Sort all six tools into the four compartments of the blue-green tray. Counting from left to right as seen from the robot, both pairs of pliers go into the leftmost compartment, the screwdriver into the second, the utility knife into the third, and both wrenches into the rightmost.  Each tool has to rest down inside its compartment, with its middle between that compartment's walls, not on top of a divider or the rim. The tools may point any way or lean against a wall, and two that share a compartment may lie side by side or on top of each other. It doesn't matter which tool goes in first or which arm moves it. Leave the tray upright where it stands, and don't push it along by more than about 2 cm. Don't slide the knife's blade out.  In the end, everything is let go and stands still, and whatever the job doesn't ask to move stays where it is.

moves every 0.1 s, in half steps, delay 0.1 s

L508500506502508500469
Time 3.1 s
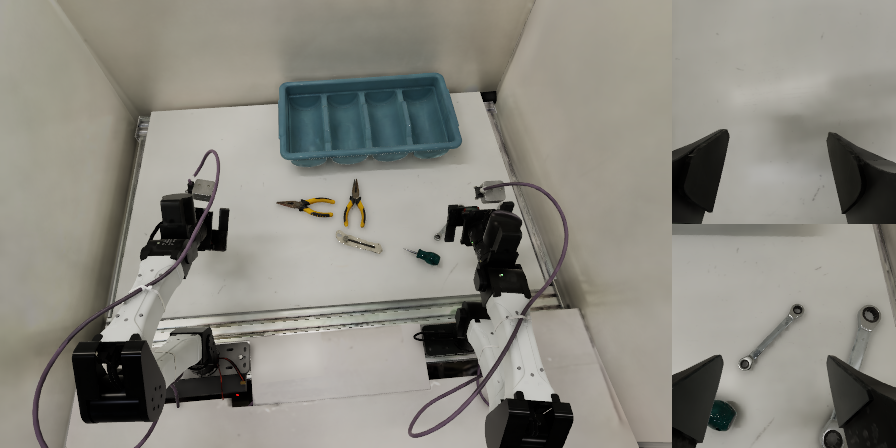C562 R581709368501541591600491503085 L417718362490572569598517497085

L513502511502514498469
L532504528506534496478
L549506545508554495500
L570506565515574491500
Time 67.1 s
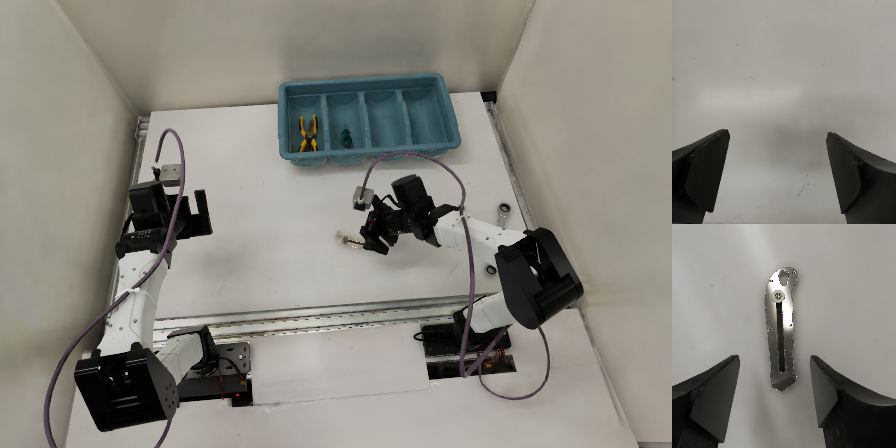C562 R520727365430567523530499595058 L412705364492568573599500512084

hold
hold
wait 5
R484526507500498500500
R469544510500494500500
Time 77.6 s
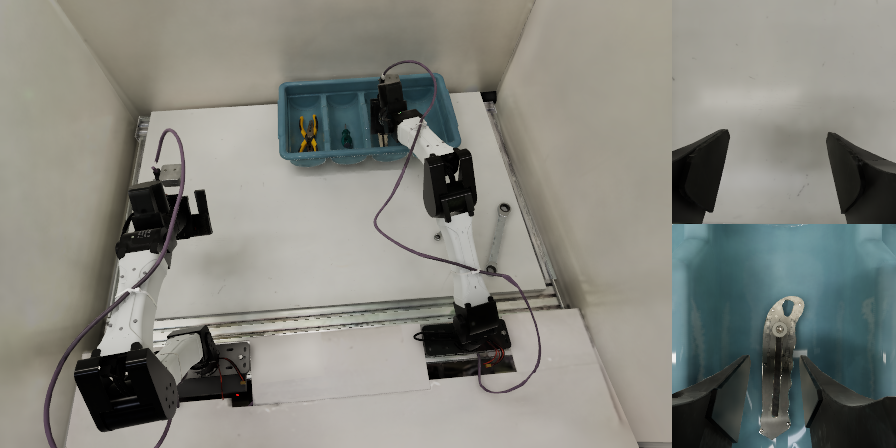C562 R537735462495566575600498509041 L412705364492568573599500512084

R502524492
R502514496
R502510498
R502506498
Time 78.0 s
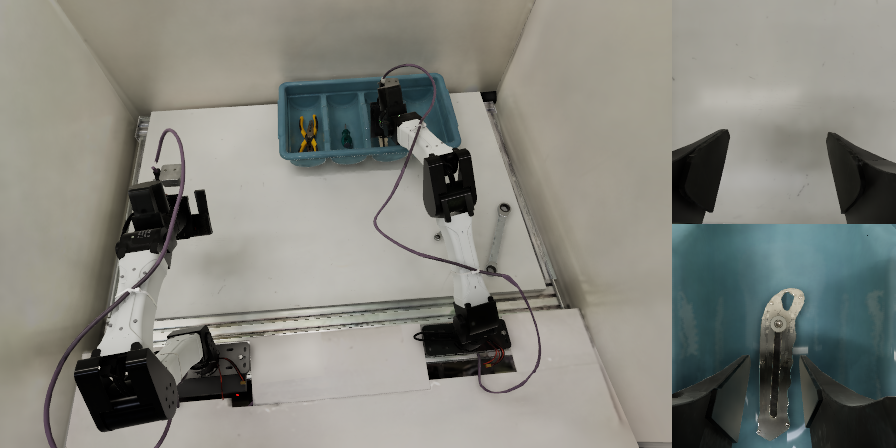C562 R537737461495567574600497509041 L412705364492568573599500512084

R502504500
hold
hold
hold
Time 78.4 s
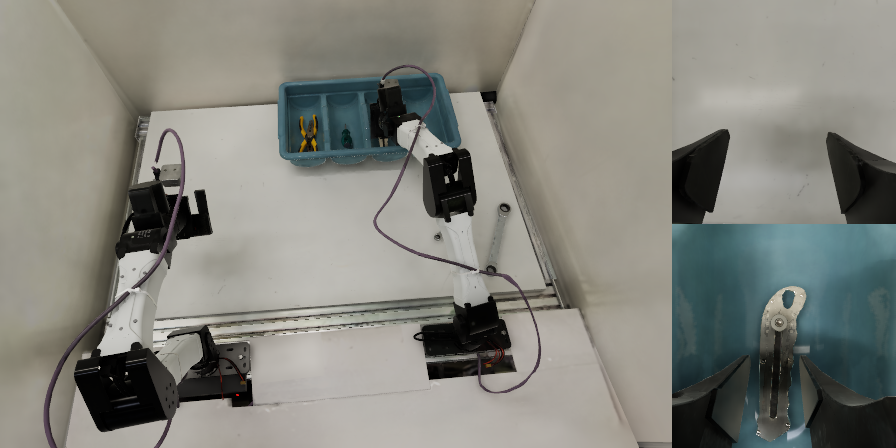C562 R537738461495568574600497509041 L412705364492568573599500512084

hold
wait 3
R498484494
R499470486
R502432466
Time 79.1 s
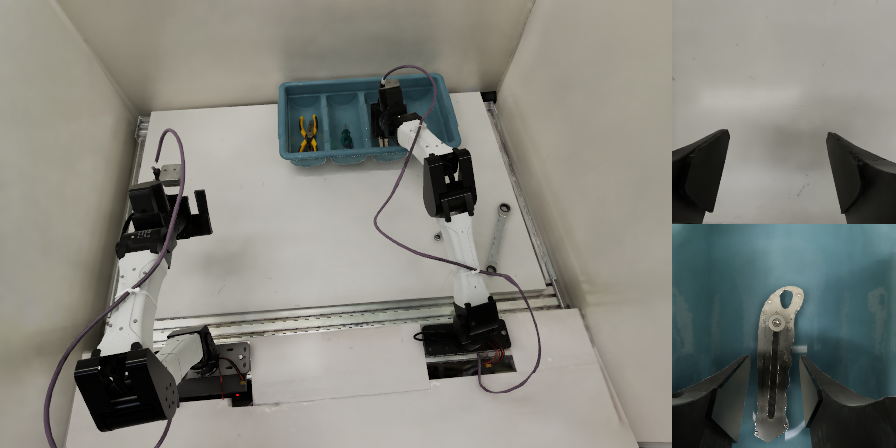C562 R538738461495568573600497509041 L412705364492568573599500512084

R503388448
R507336422504504500500
R508294410508506502500
R525310385510518503508
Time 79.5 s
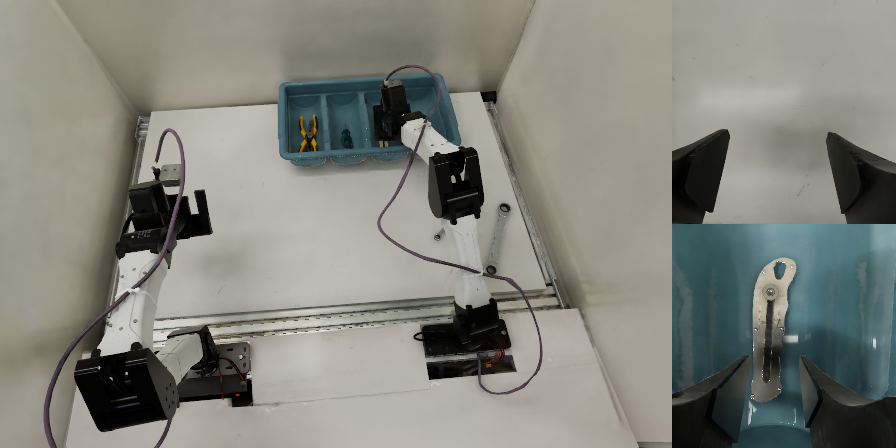C562 R540731453496571571599496509041 L412705364492568573599500512084

R542350366510530503508
R562426342504544500507
R572478338500554500500
R582504343504560500500
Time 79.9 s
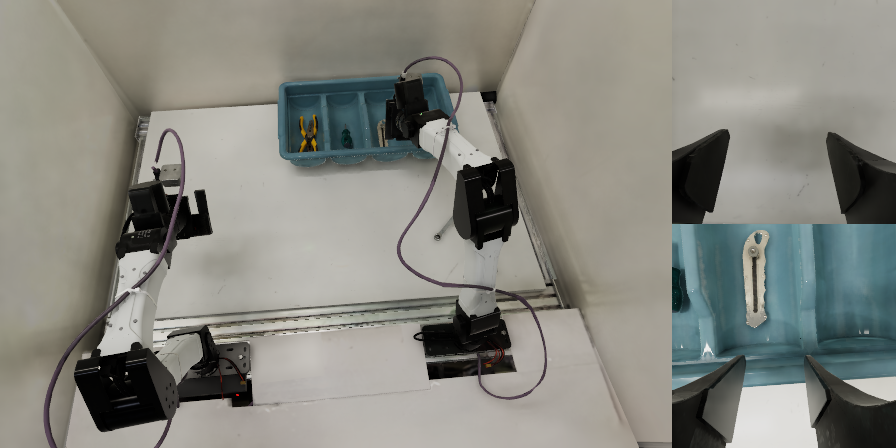C562 R547712432504569572600496498049 L412705364492568573599500512084

R586508349510564501500
R587508353514566501500
R587506359518566501500
R584516367520564499500
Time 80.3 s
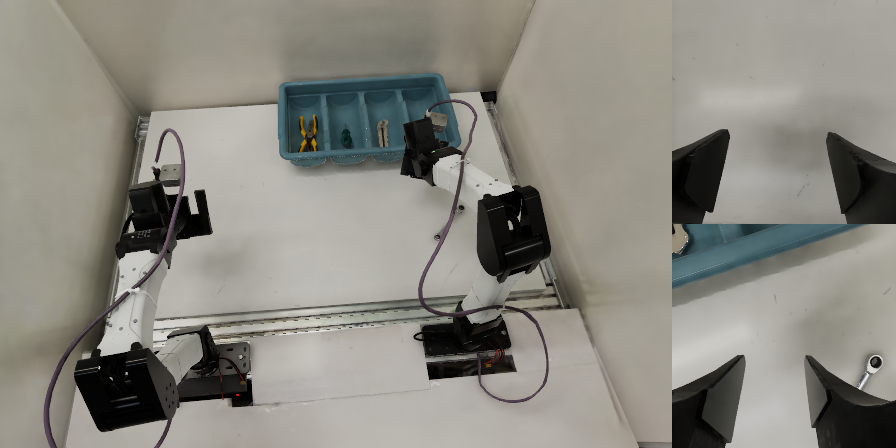C562 R560719406524572565596493472049 L412705364492568573599500512084

R582528371518562499500
R571528388516556497500
R562522408514548497500
R546508437514538497500
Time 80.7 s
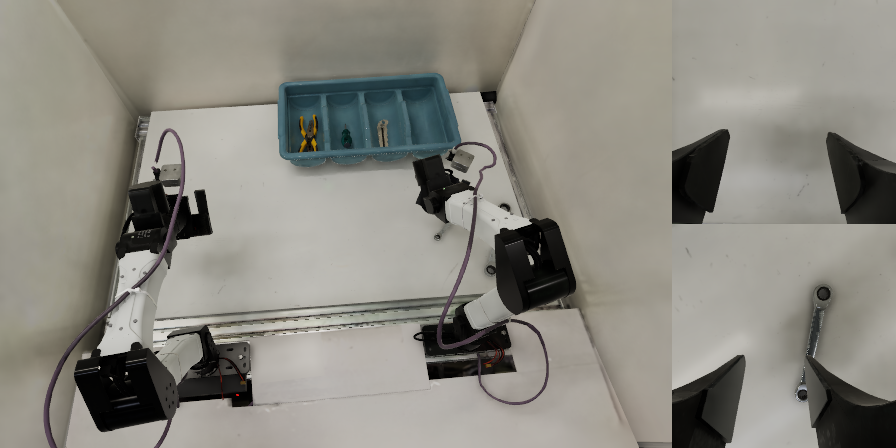C562 R571726385540570559586494449049 L412705364492568573599500512084

R535502452510528497500
R524494471508520497500
R517492481506514494500
R515492485504510492500
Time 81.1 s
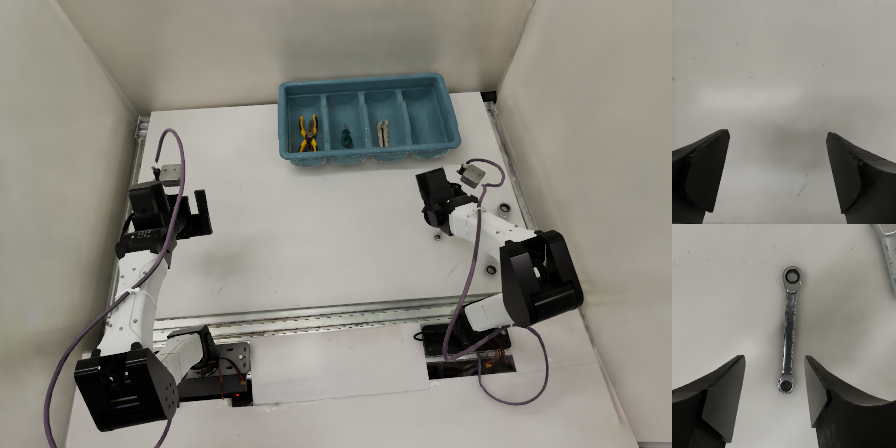C562 R574728380545569557580498440049 L412705364492568573599500512084

R515492485502508492500
R513492485502508492500
R513490487502506492500
R511492487500506494500
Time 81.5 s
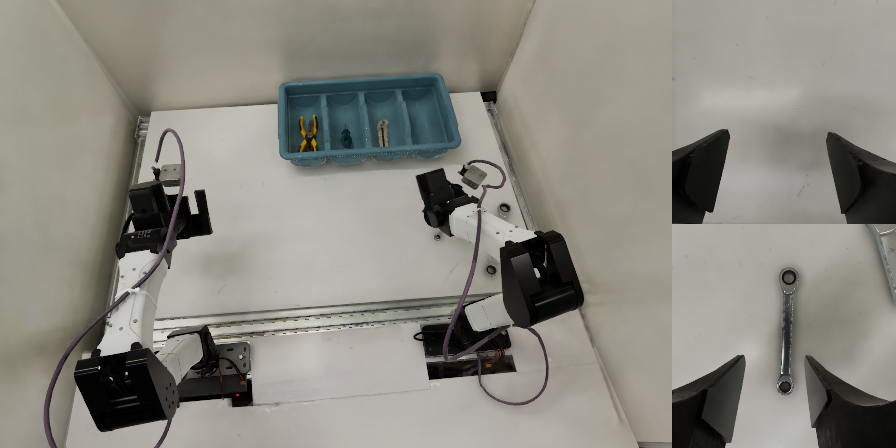C562 R575727380547568557578498438049 L412705364492568573599500512084

R507496488500504494500
R504500492
R502502496
hold
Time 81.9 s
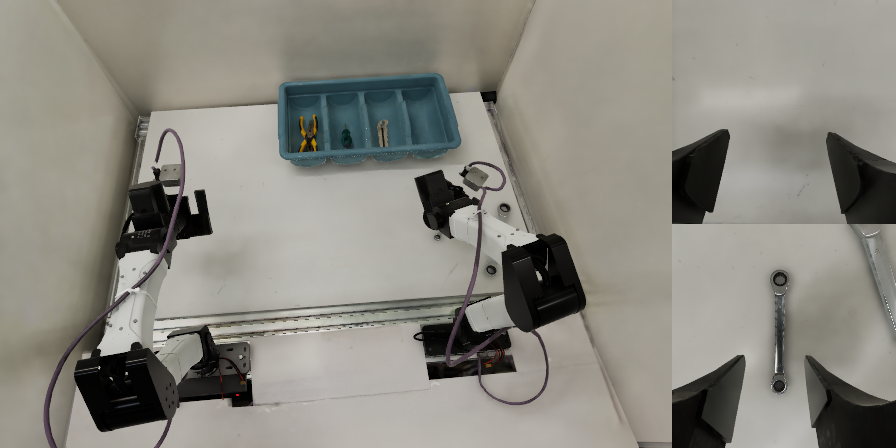C562 R576727378550566556577496436049 L412705364492568573599500512084

hold
hold
R511522517498500502495
R520540529498500502495
R524552540
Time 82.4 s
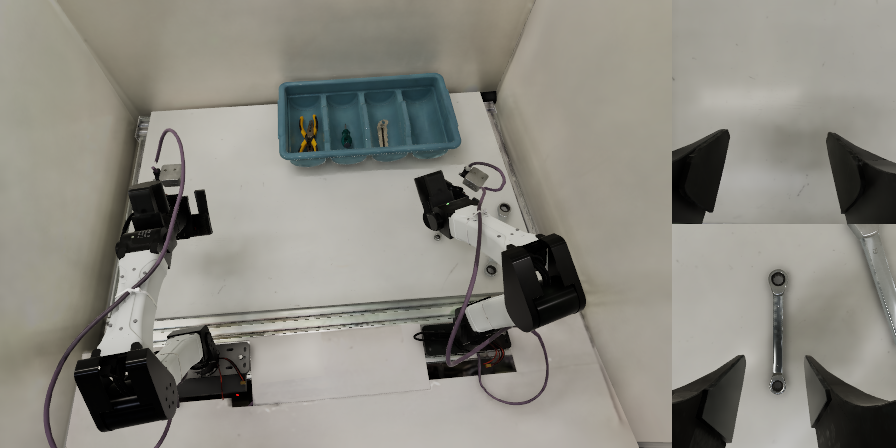C562 R576727378551566556576496436047 L412705364492568573599500512084

R520548537
R504540534504494504500
R492532530506492506500
R490534525506494506500
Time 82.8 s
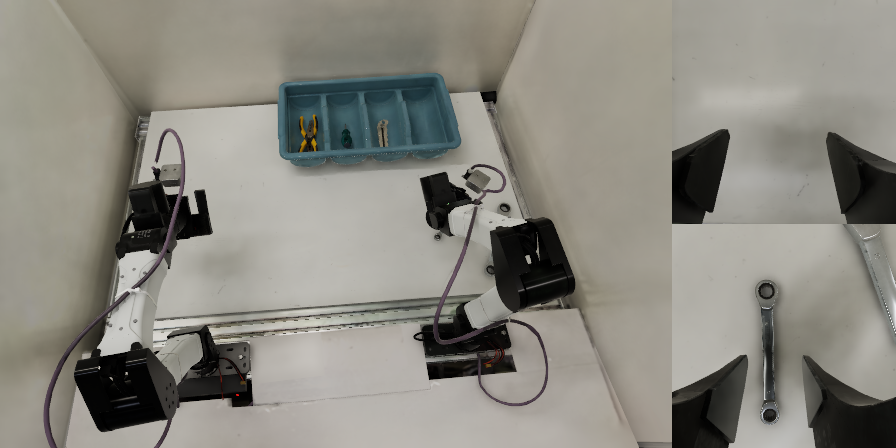C562 R581734381553566553575493434045 L412705364492568573599500512084

R491532519504494506500
R493526520504494506500
R493524518502494506500
R493524518502494506500
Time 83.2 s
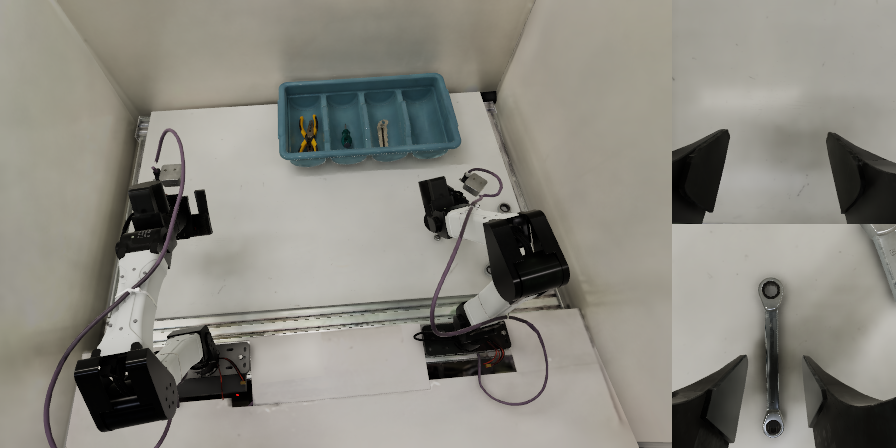C562 R580738382553565554575494434045 L412705364492568573599500512084

R495526516502496506500
R495524512500496506500
R495518512500496506500
R493510512502496506500
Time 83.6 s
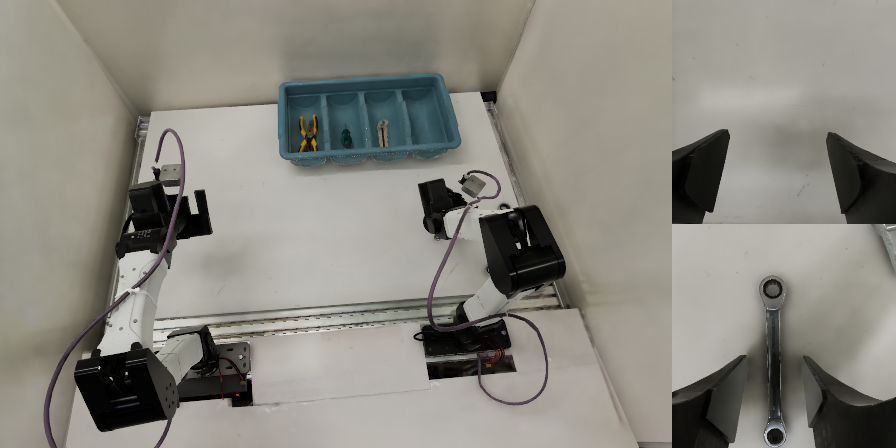C562 R580741382553565554575494434045 L412705364492568573599500512084

R493508512502494506500
R495508510500496506500
R495508510500496506500
R496508508500496506500
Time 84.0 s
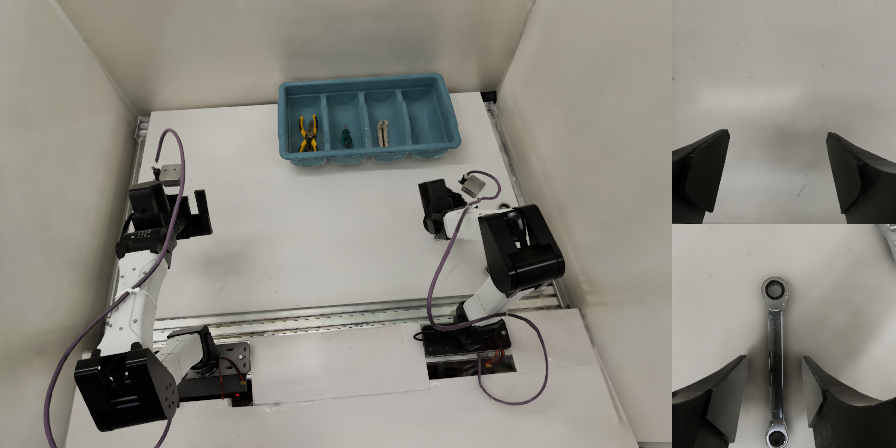C562 R580741383552565555575495435045 L412705364492568573599500512084

R496504508
R496504504
R498502502
hold
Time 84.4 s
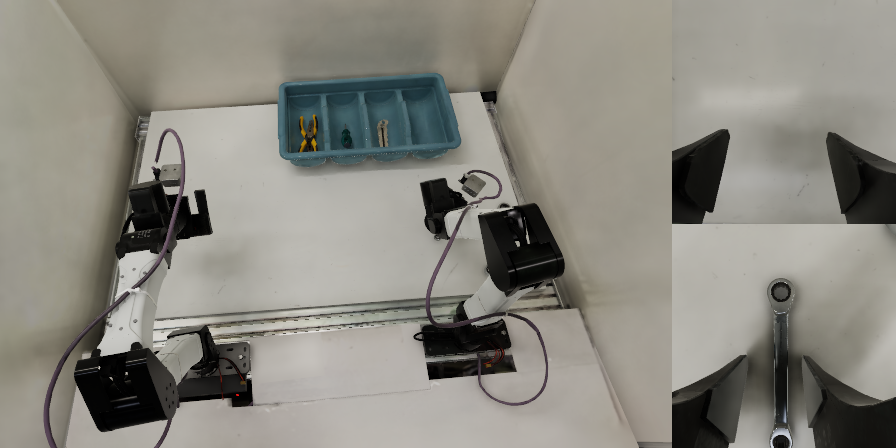C562 R580742384550566556576497436045 L412705364492568573599500512084

hold
hold
R500502498498500500460
R500502498498500500460
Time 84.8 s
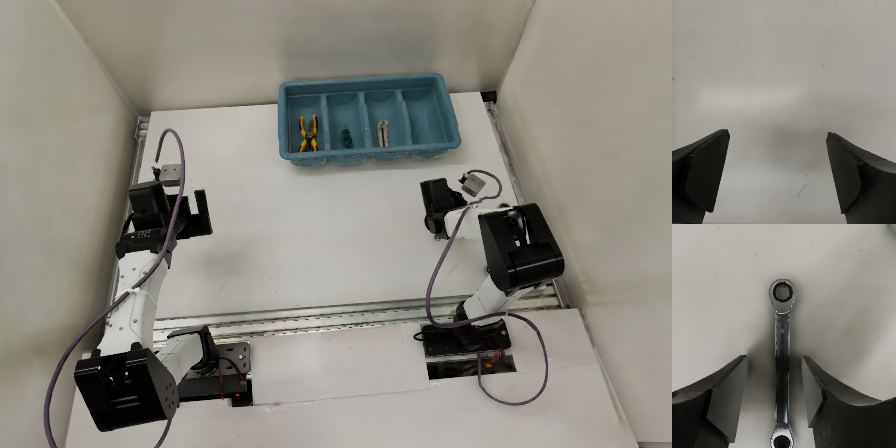C562 R580742384549566556577497436039 L412705364492568573599500512084

R500502496498500498468
R502502494496500498490
R502502496496500498490
R502502494496500498490
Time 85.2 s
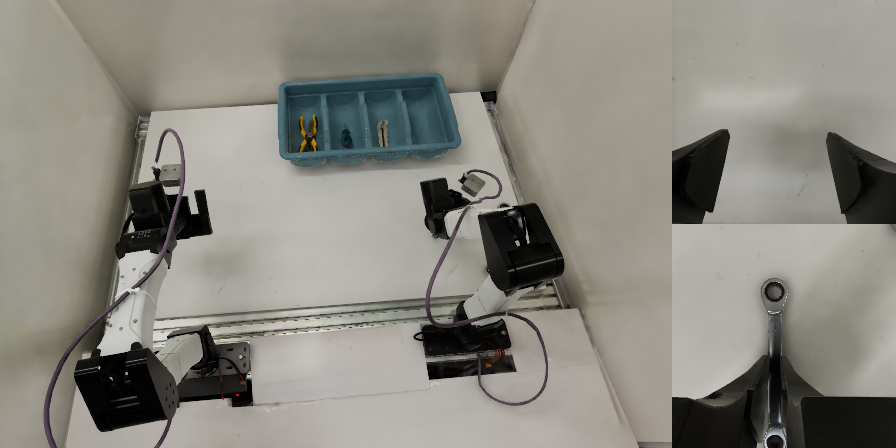C562 R579742384549566557577498436010 L412705364492568573599500512084

R502482494
R502462496
R502432496
R500404500
R497410512510500501490
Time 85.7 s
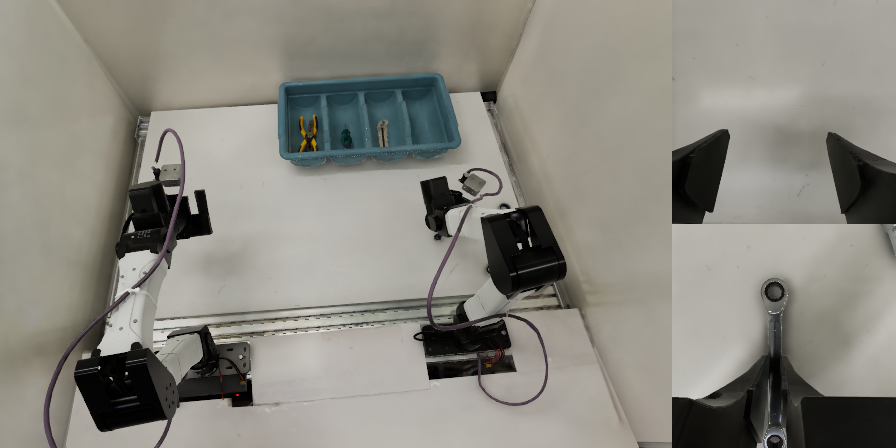C562 R580740382550569553577493437010 L412705364492568573599500512084

R497432516512502503490
R497466510508500501490
R498480508
R494466528510498501490
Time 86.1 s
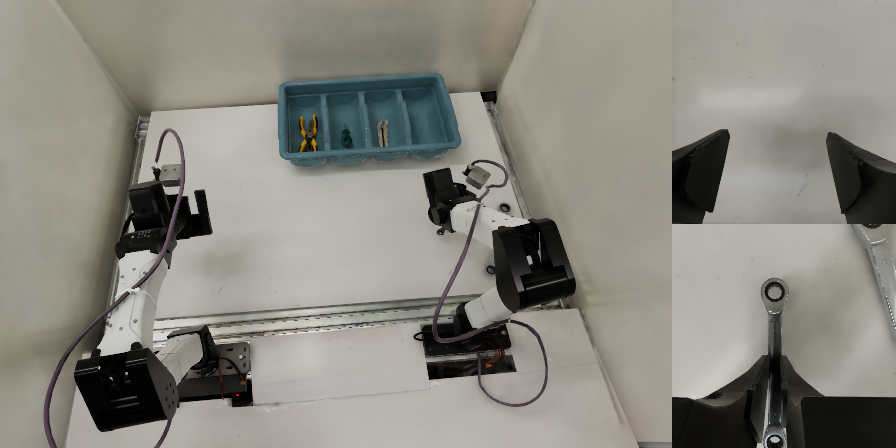C562 R580733381550569553577493437010 L412705364492568573599500512084

R491454544512494503490
R485426579512484503490
R481406607512474503490
R475390639508464502490
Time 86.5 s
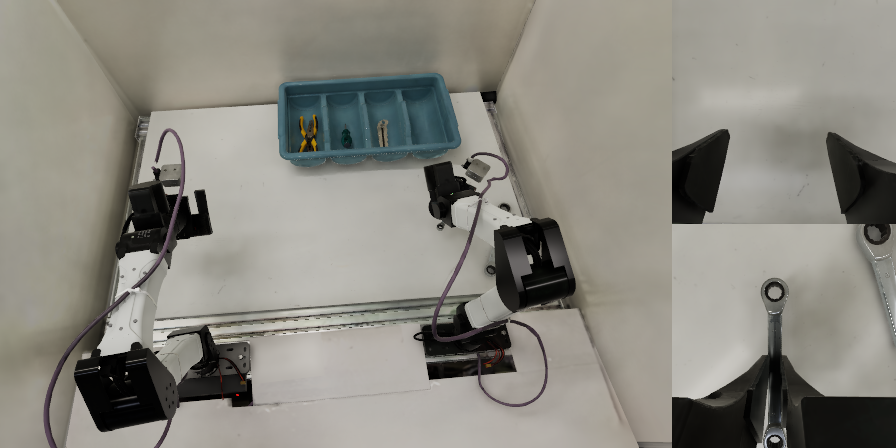C562 R579728387548568556579494439010 L412705364492568573599500512084

R470384652506454502490
R466390664502446500490
R464398666500442500490
R461426672500436500490
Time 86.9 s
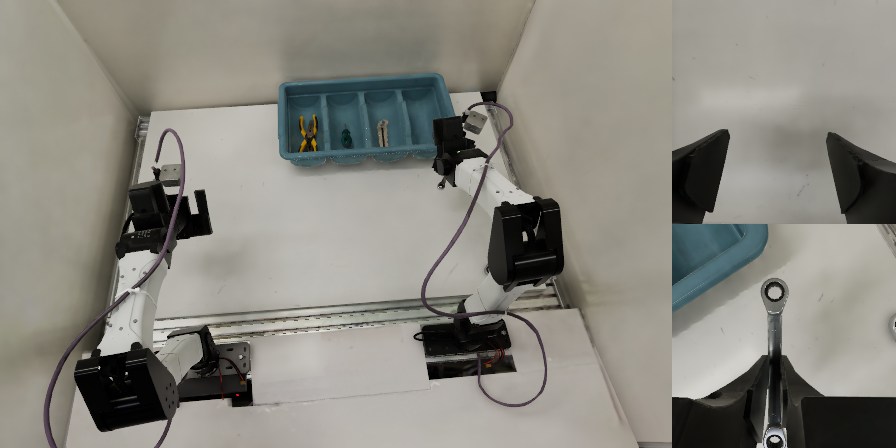C562 R576711411536567565589497455010 L412705364492568573599500512084

R459452676500434500490
R457484670500434500490
R456504664500434500490
R457510640502442502490
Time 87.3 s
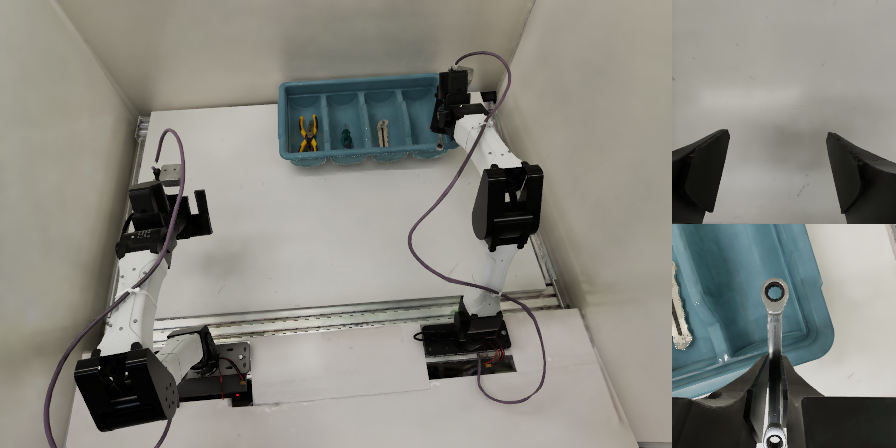C562 R573706439517568571598496481010 L412705364492568573599500512084

R462506620504448502490
R471494584506460502490
R476484561508470502490
R482476531510480503490
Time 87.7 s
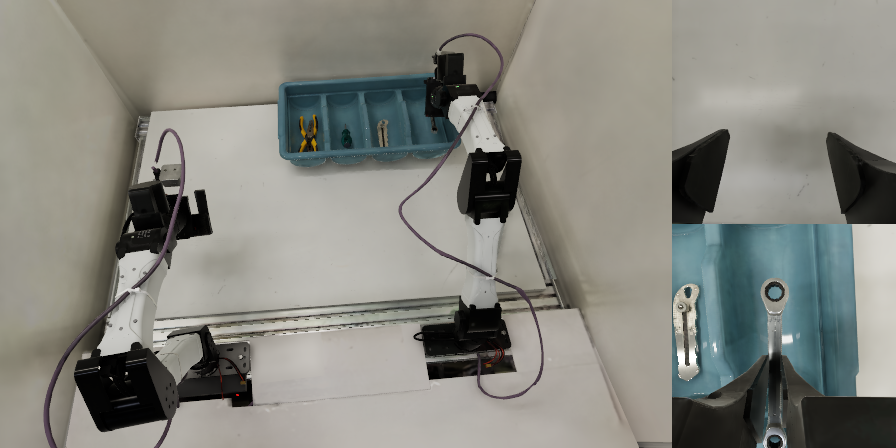C562 R569712456501570571600497502010 L412705364492568573599500512084

R487470519510488503490
R491468515510492505490
R493468516512494505490
R493466518514496505490
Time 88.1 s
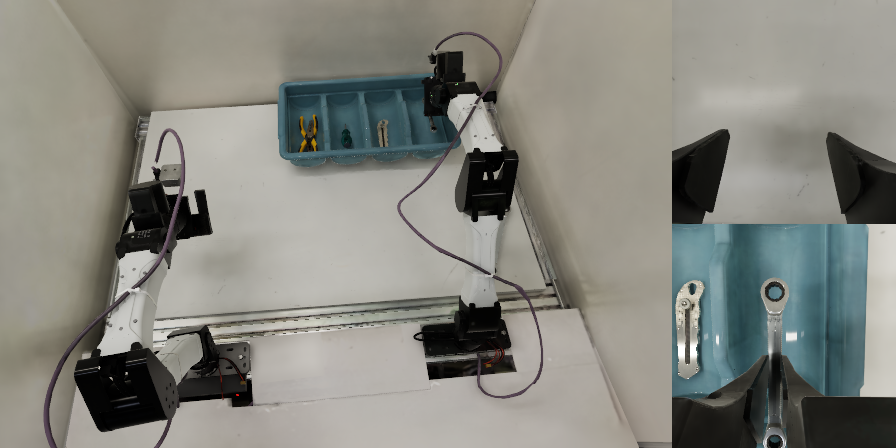C562 R568713457497572570600497507010 L412705364492568573599500512084

R495468520514496505490
R495468520514498503490
R497470518512498503490
R499472514510498501490
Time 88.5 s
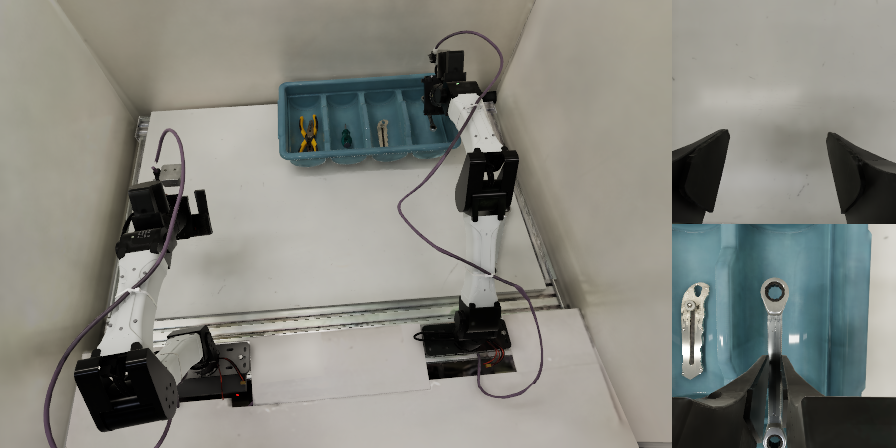C562 R568712458495570571600498509010 L412705364492568573599500512084

R499476510508500501490
R500484506
R500492502
R500494498
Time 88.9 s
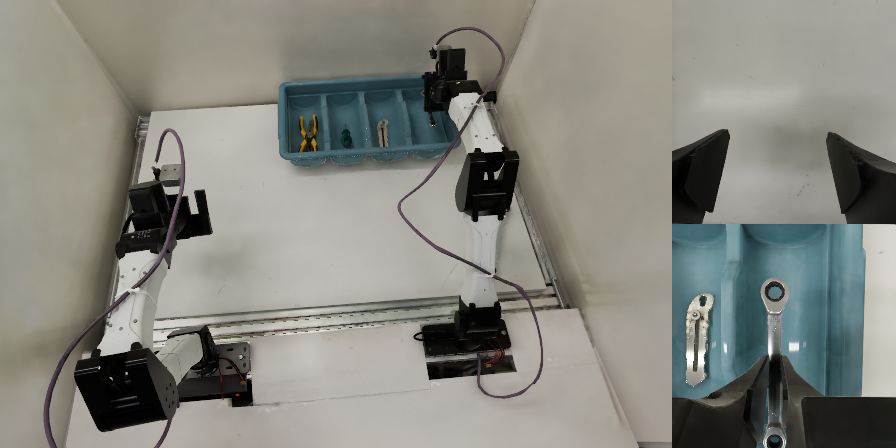C562 R567710460495568573600498509010 L412705364492568573599500512084

R500494498
R500496498
R500496498
R500496498
R500496498
R500496498
R500496498
R500496498
R500496498
R500496498
R500496498
R500496498
R500516500
R502534504
R503570508
R505606510
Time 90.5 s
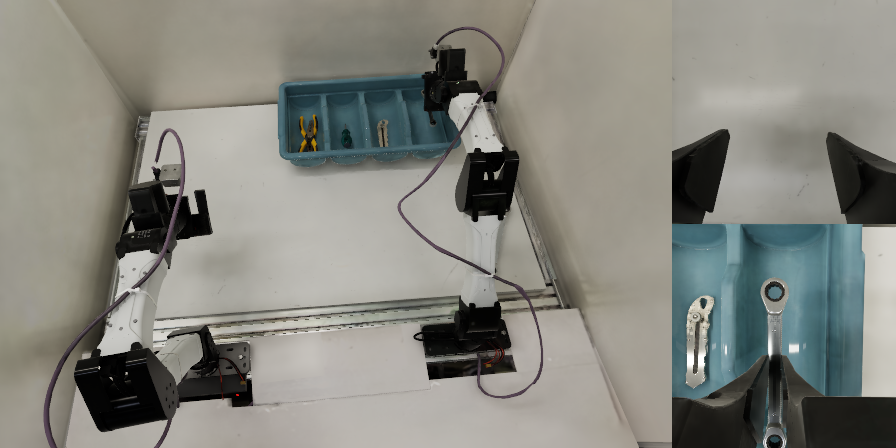C562 R567711461495567574600498509011 L412705364492568573599500512084

R505626512
R507628516
R507620522
R507626518
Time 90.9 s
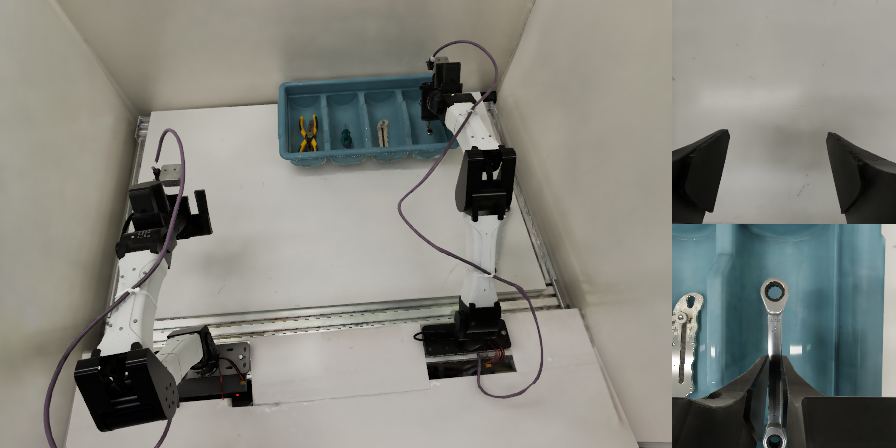C562 R567720462494566575600498509011 L412705364492568573599500512084

R507622508494502500490
R508612501492502499490
R508594497492502499490
R508580497492502499490
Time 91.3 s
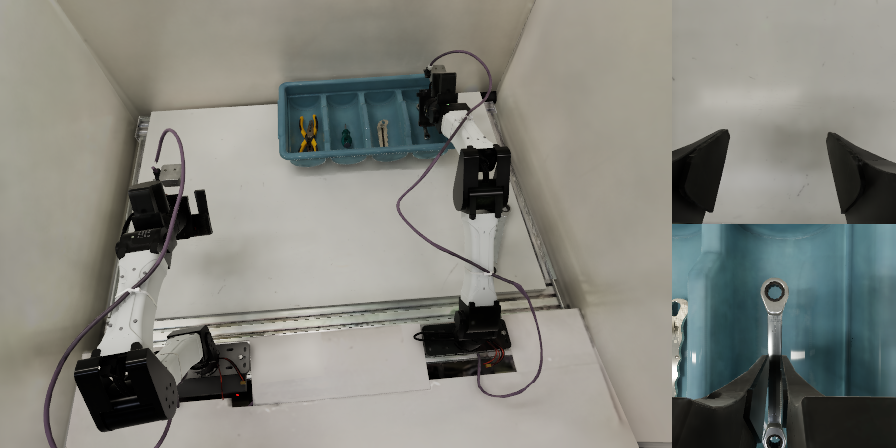C562 R567728464494565576600498509011 L412705364492568573599500512084

R508576495490502499517
R509580491490502499517
R509580491488502499515
R509580489488502499500
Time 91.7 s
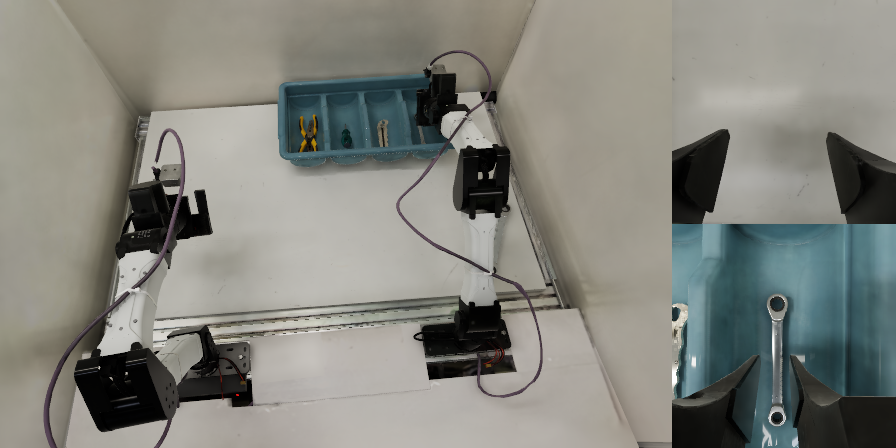C562 R567728465494563577600498509025 L412705364492568573599500512084

R509584487486502499500
R509578485486502499500
R507560484488500499500
R504526492494500500500
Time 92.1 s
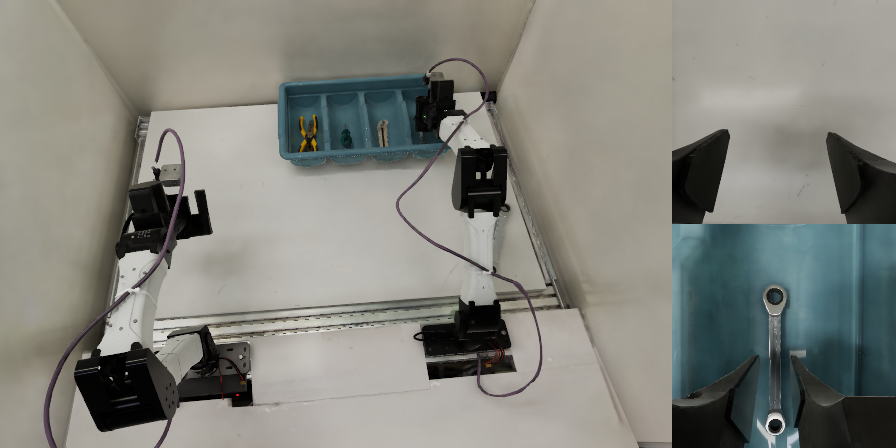C562 R568737464495567574600498509026 L412705364492568573599500512084

R500494500
R498482504
R498482504
R498482504
R498484504
R498484504
R498484504
R498484504
R498484504
R498484504
R498484504
R498484504
R498486504
R498486504
R498486504
R498486504
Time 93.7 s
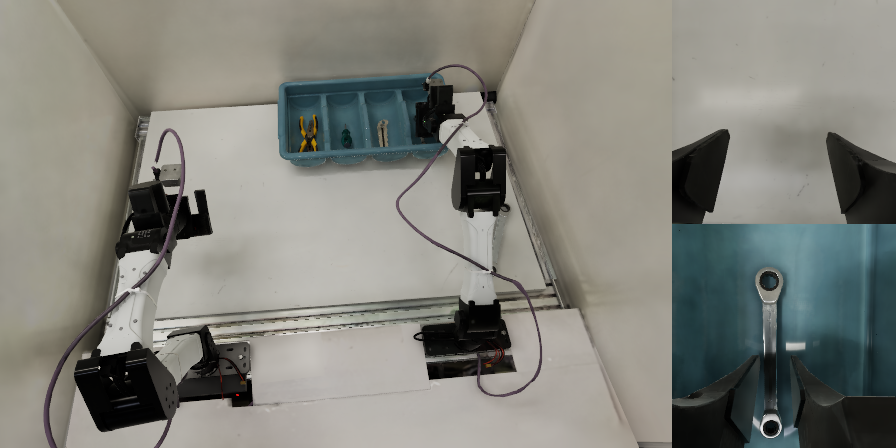C562 R569740463495568573600498508026 L412705364492568573599500512084

R498490504
R498494502
hold
hold
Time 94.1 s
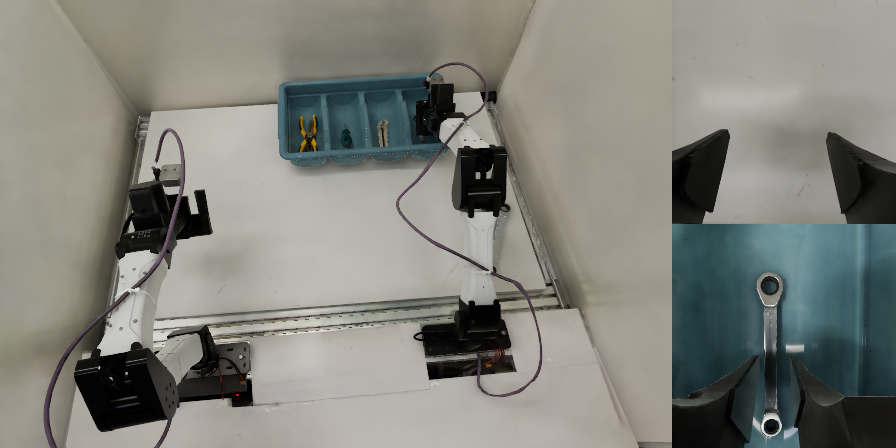C562 R569738463495568574600498508026 L412705364492568573599500512084

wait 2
R500488494
R501474486
R502438468
R503410446
R509392414494502500500
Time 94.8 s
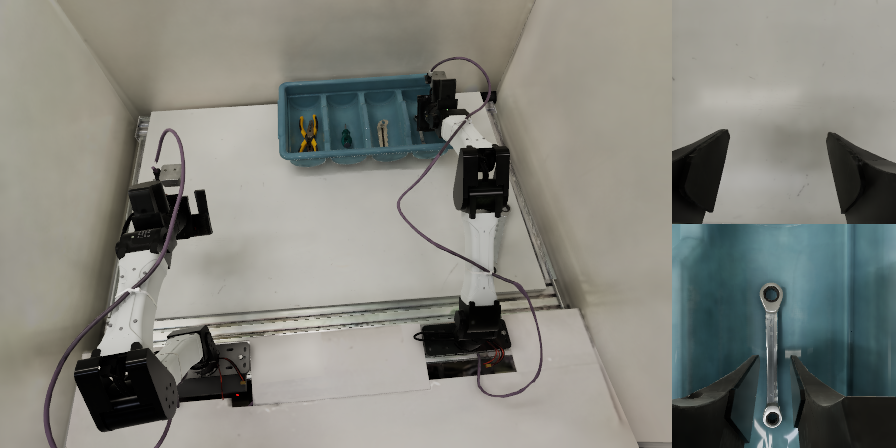C562 R569730463495565576600498508026 L412705364492568573599500512084

R515388395490502499500
R528422370488508499540
R543460354486512499540
R564520338484520499528
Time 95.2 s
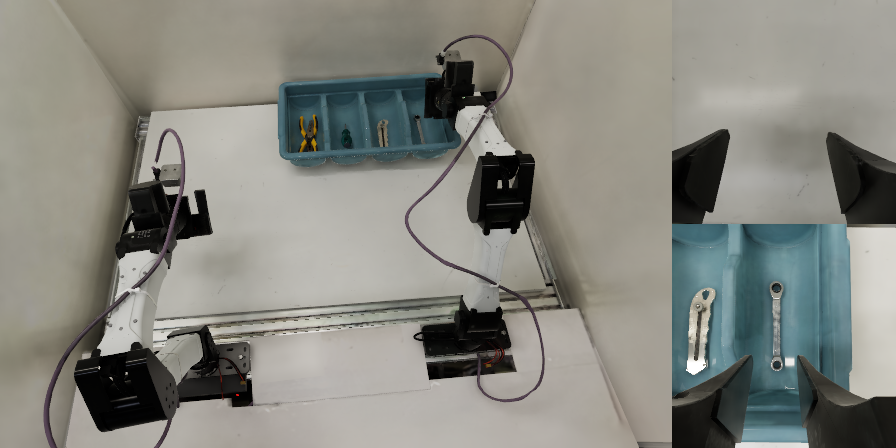C562 R570704450495560580600498508051 L412705364492568573599500512084

R580552341484526501500
R592570343488530501500
R592566347494532502500
R592562349500532500500
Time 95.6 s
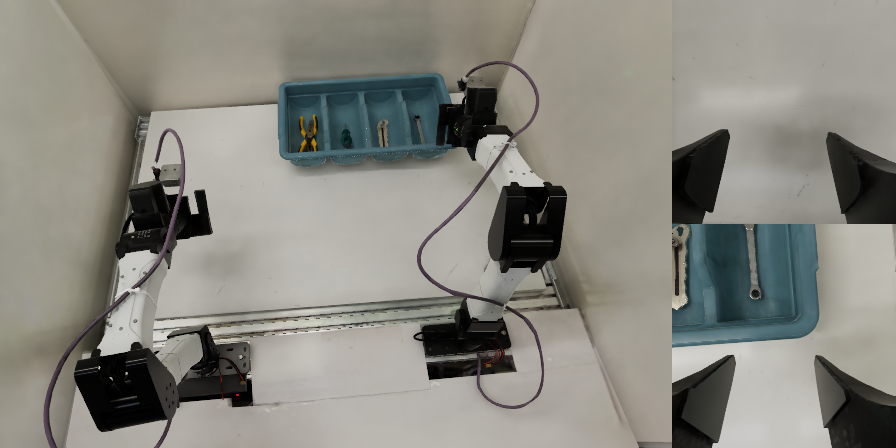C562 R580705423503564577600498498065 L412705364492568573599500512084

R590558349504532500500
R589560351504532500500
R587568351502530500500
R583574355500528500500
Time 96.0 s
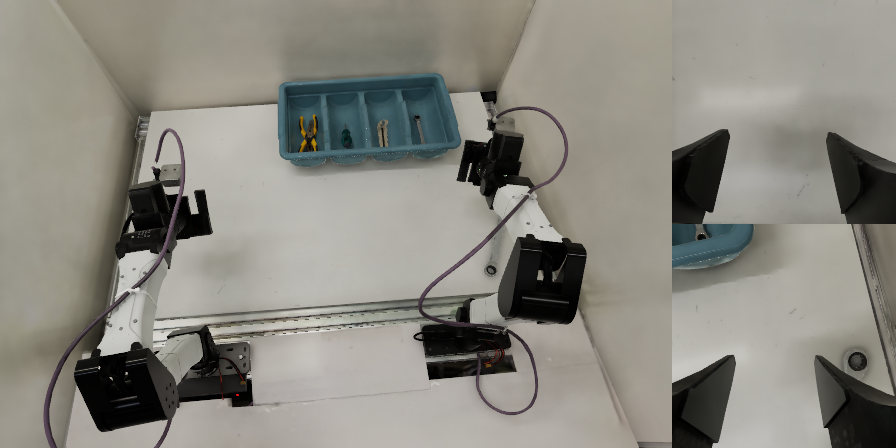C562 R593709398515561578598498483065 L412705364492568573599500512084

R577580357498526500500
R562576376496520502500
R547572395494512502500
R525564427492504503500
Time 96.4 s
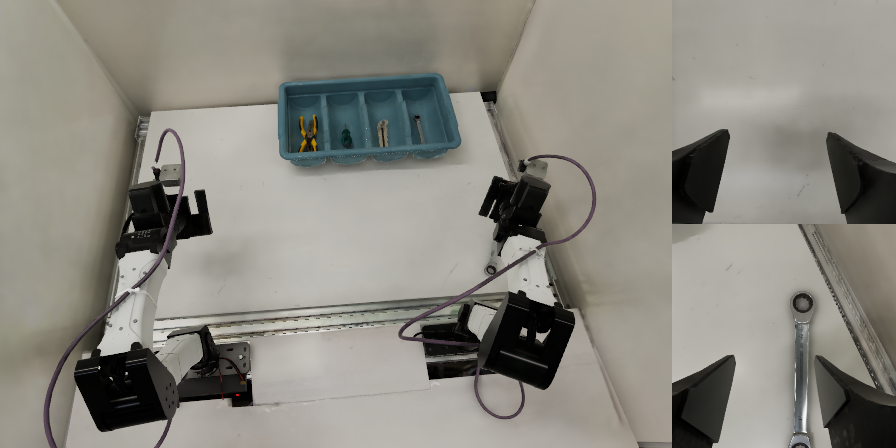C562 R607714376530557577594498465065 L412705364492568573599500512084

R511562449490498505500
R496556470488494507500
R491554481486494507500
R489550487486494507500
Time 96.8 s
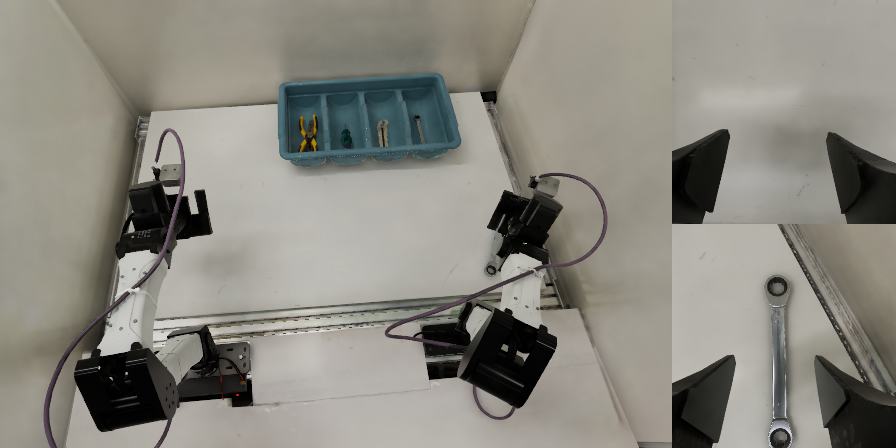C562 R611716369533555577592497462065 L412705364492568573599500512084

R489552487486494507500
R489552487486496507500
R489552487486496507500
R491546487488498507500
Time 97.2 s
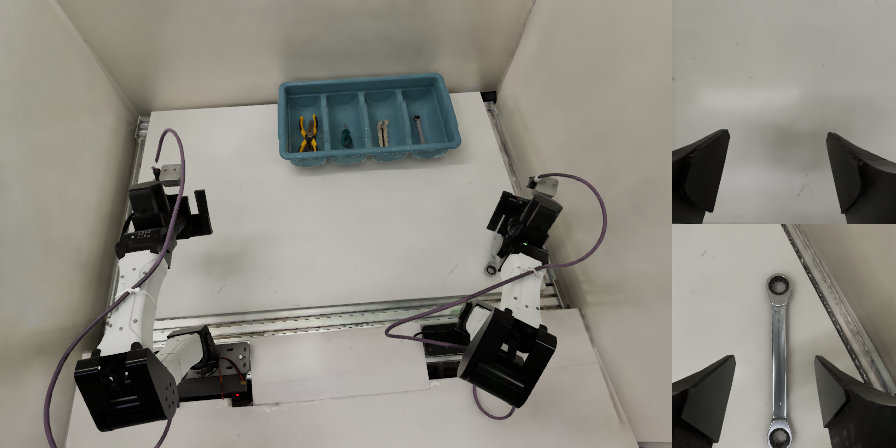C562 R610718369532556576593497463065 L412705364492568573599500512084

R493530492492498505500
R496510498
R500502500
hold
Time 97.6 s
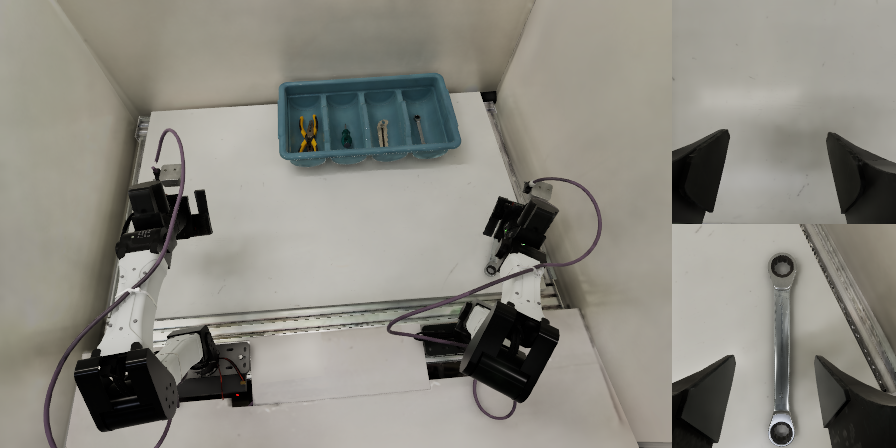C562 R609722368529560574593498464065 L412705364492568573599500512084

hold
hold
hold
R505522508500500500487
R511546519500500500487
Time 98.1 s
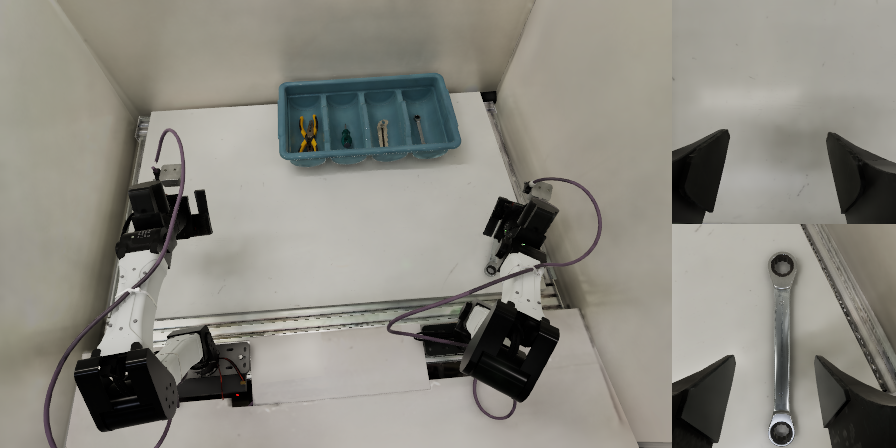C562 R609722368529560574593498464064 L412705364492568573599500512084

R513566523500500500491
R512562525
R512536525508498495500
R516508529515498491500
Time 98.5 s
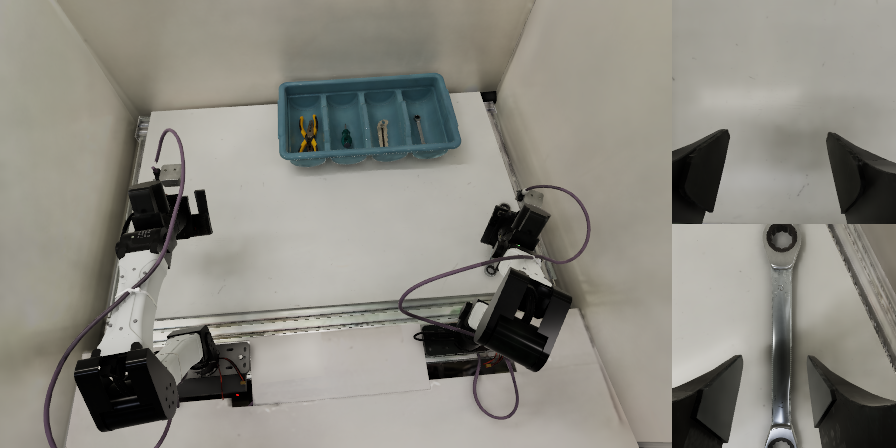C562 R609736368527566570593499465053 L412705364492568573599500512084

R514502527517498491500
R511508519512500495500
R507512512508500497500
R505508512508500497500
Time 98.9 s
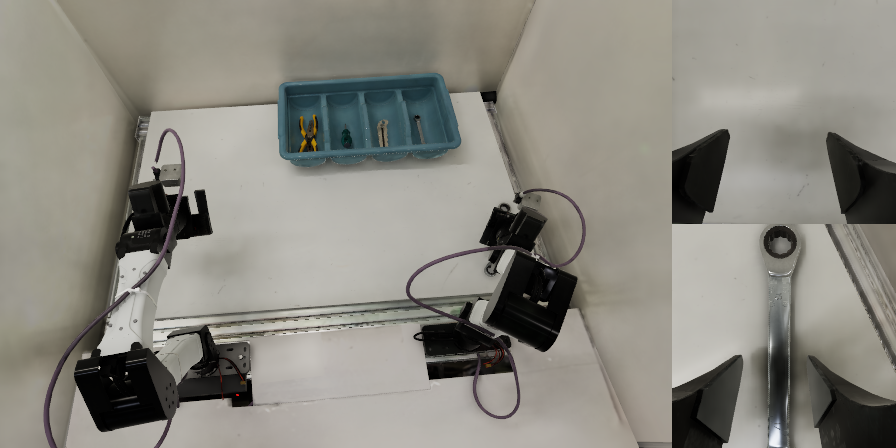C562 R610739370528563572594499465053 L412705364492568573599500512084

R505504512508500497500
R503506510506500496500
R503508510
R503506508
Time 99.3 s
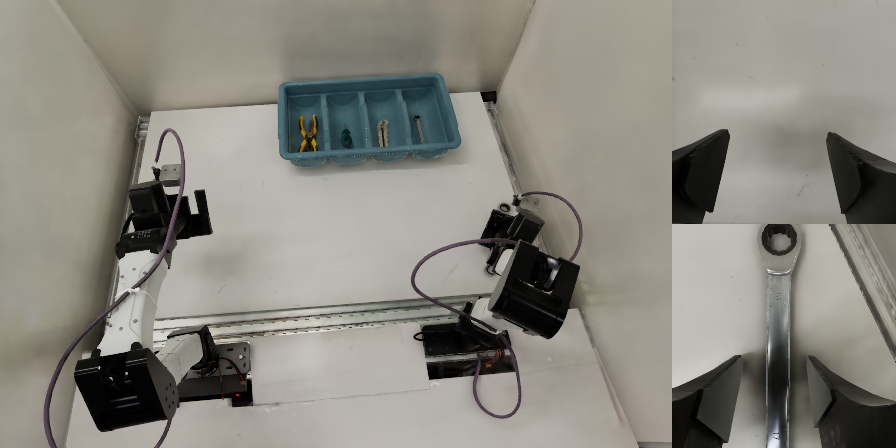C562 R611742371528562573594499465053 L412705364492568573599500512084

R504502506
hold
hold
hold
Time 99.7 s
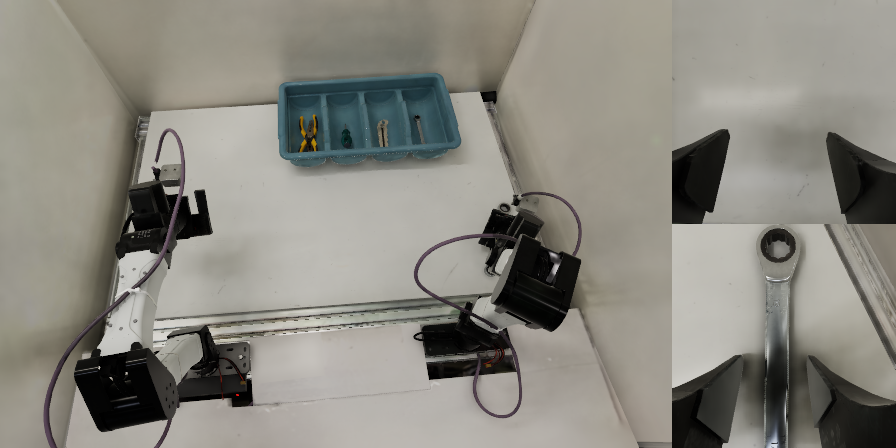C562 R611742372529560575594498465053 L412705364492568573599500512084

hold
hold
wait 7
R498502500500500500460
R498502500500500500460
